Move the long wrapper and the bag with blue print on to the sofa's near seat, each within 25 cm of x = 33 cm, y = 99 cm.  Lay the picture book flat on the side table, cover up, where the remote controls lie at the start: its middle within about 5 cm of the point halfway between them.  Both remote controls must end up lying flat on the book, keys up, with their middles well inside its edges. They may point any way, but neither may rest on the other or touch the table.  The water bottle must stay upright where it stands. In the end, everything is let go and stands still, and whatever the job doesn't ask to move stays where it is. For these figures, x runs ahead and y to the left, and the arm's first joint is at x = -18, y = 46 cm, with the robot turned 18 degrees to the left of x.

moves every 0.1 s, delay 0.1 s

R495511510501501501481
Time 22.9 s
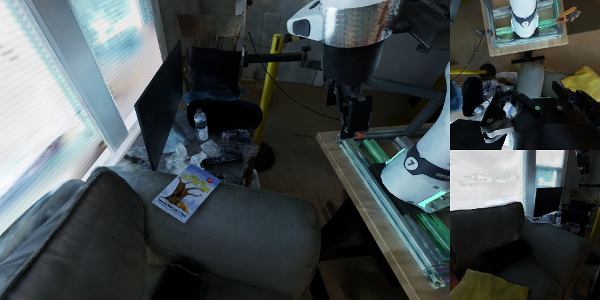C548 R559567329527596506498507400089e655470338

R491521520501501503481
R487531529502502504484
R489526527502501503495
R489528529502501503500
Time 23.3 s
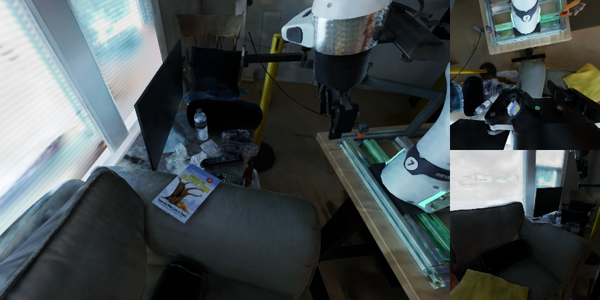C548 R556574334525597506495508400070e653470338

R487528531502500504500
R485532535503500504500
R489525529502500503500
R489527529502500503500
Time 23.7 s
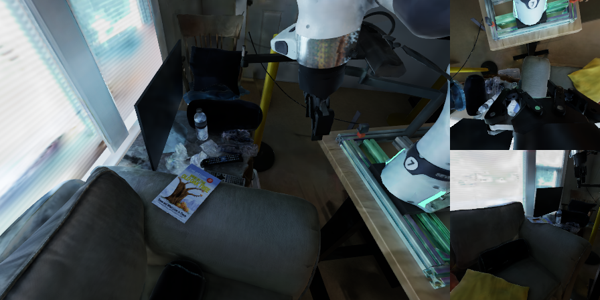C548 R553582341522597507493509401070e649469338

R487528531502500504500
R485532535503500505500
R489525528502499503500
R489526529502499503500
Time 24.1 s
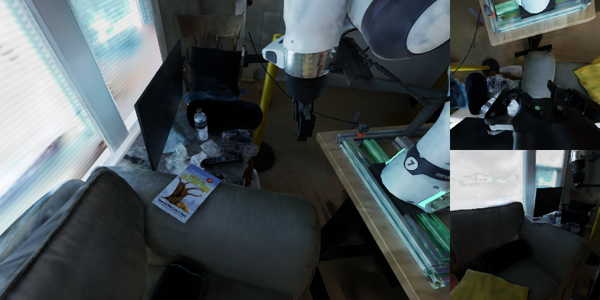C548 R549590348518598509491510401070e643469338

R487528530502500504500
R486532535503500504500
R490526529502500503500
R490527530502500503500
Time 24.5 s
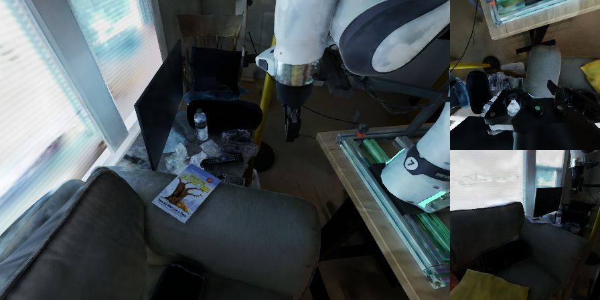C548 R545599357515598510489512401070e636469339

R487528531502500504500
R486532535503500504500
R490526528502499503500
R489528529502499503500
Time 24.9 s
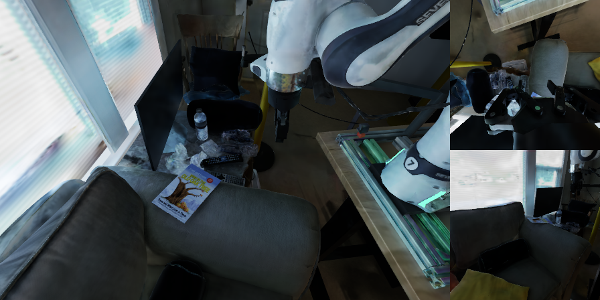C548 R542606363511599511487512402070e629470341

R487528531503499503500
R485531535503500504500
R487525530503500503500
R486526531503500502500
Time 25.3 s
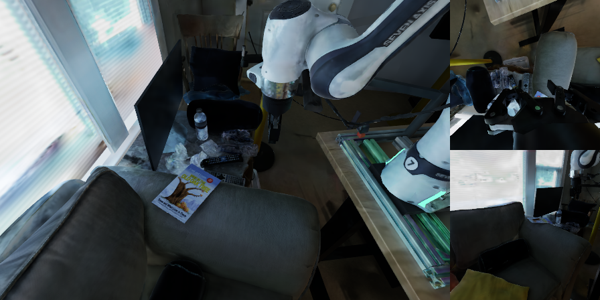C548 R539615370508599512485513402070e620472343

R483527533503500503500
R481531537503500504500
R484525531503500503500
R485528532503500502500
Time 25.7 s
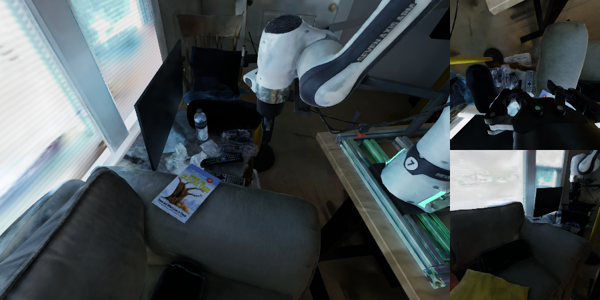C548 R535623378504599514483514403070e610475345

R484530533503500503500
R482533537503500504500
R486527532503499503500
R487529533503499502500
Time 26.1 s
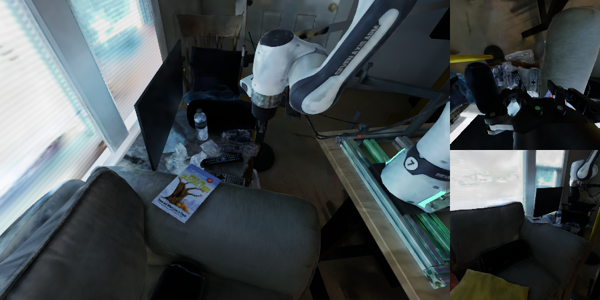C548 R532631385501599515481515403070e602479348

R486530534503499502500
R485534537503499503500
R488527531503498502500
R489530532503497502500
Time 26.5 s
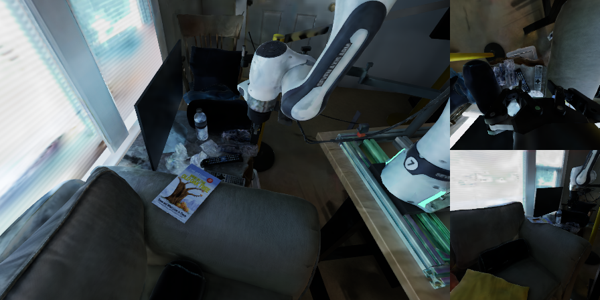C548 R530639392499599517479516403070e594485352

R489532533503496502500
R488536536503495502500
R490529531502496501500
R491531532502496501500
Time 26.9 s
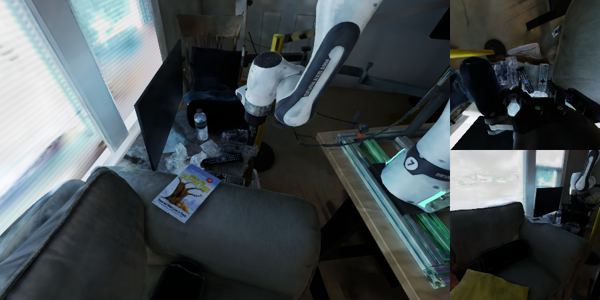C548 R528649401497598518481517403070e586493356

R490533532502495502500
R489537534502495502500
R491531527502496502500
R490533528501496502500
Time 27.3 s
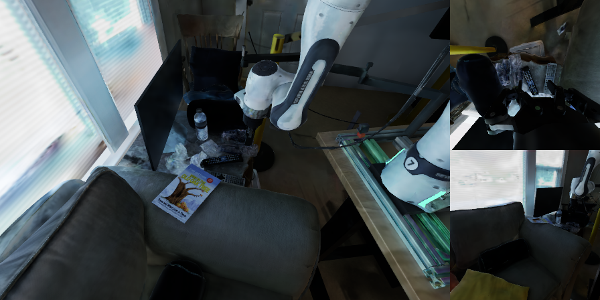C548 R527657408495598520483519403070e581500361

R490535528501495502500
R489536530501495502500
R491531526501495502500
R491529523501496502500
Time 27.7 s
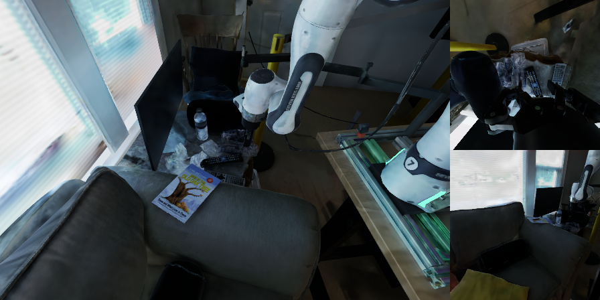C548 R526666416494598521485520403070e576509366

R491525520501496502500
R490522518501496502500
R491519516501496502500
R492516514500496501500
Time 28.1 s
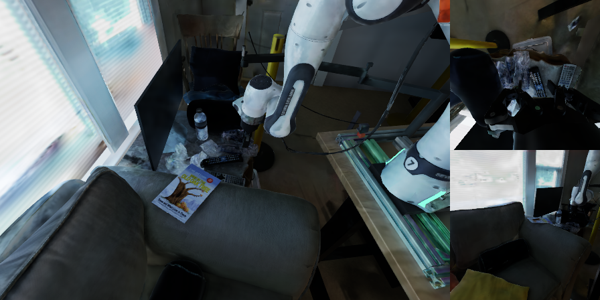C548 R525672420493597522486521403070e574515369

R493514512500497501500
R493512511500497501500
R494511510500497501500
R494510509500497502500
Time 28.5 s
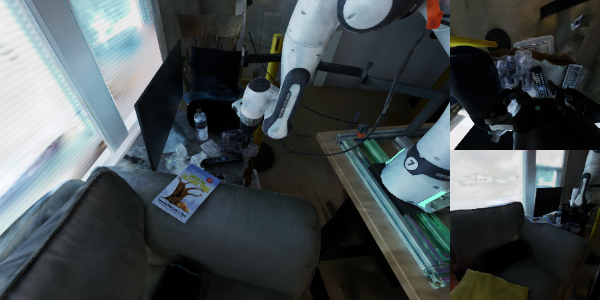C548 R524675422492597522487521403070e573519371

R494510509500497502500
R495508508500497501500
R496506506
R495504504
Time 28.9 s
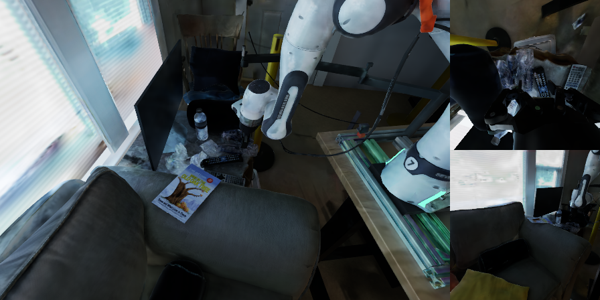C548 R523677424492597522487521403070e573521372

R496503503
R496502503
R497502503
R498502503
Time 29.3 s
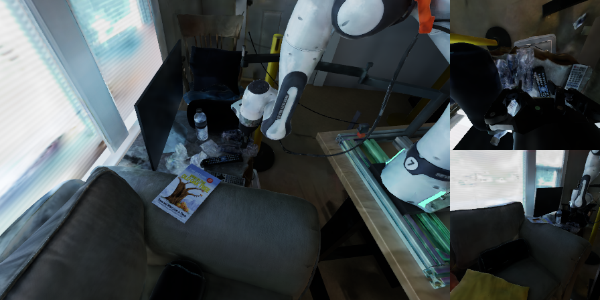C548 R523677424491597522488521403070e573521373

R499502502
hold
hold
hold
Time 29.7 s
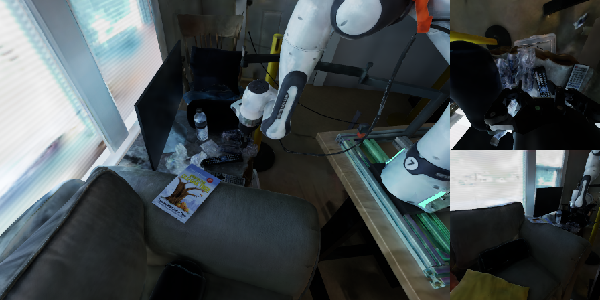C548 R523678425491597522489521403070e573522374

hold
hold
hold
hold
R491508507497500498487
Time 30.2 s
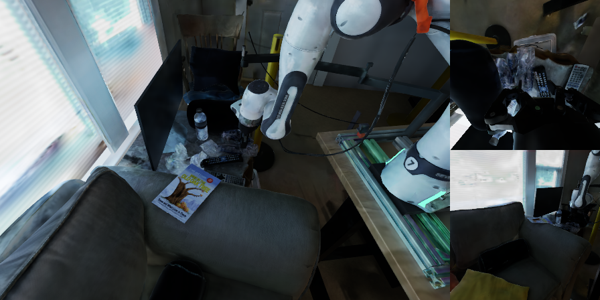C548 R522678425491597522489521403070e574523375

R482518513495499496487
R474526520492499494489
R478524520493499495500
R477528522493499494500
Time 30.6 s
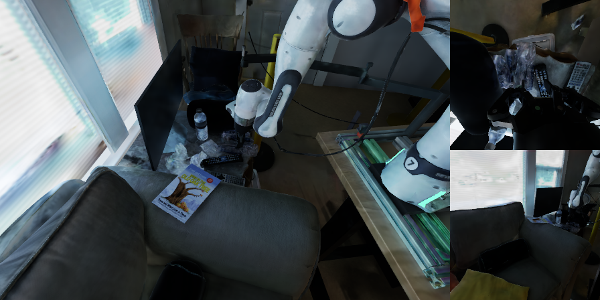C548 R516683429494599515492515401056e576529381

R476533521492499493500
R473536519491498492500
R475532515492499494500
R481533510495500496500
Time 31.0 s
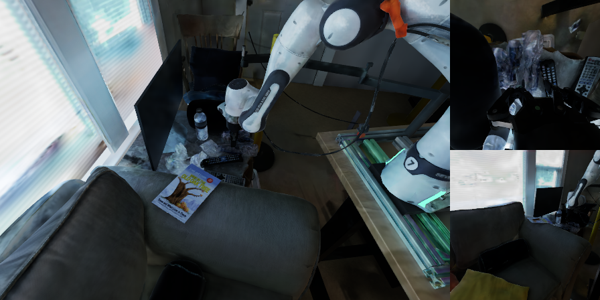C548 R511689434499600510495510401056e577538387

R488533505496501497500
R492532501497501498500
R494524498497501498500
R496520497497501498500
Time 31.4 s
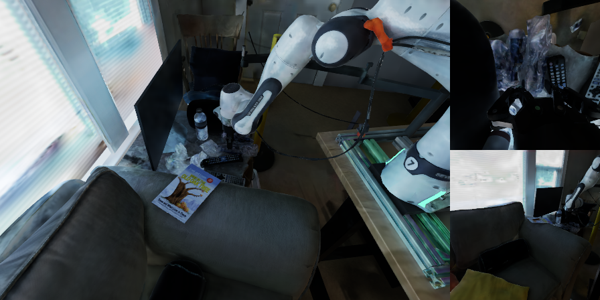C548 R508697436500600509495509401056e577549389

R497516497497501498500
R497514496497501498500
R498513495497501498500
R499513495497501498500
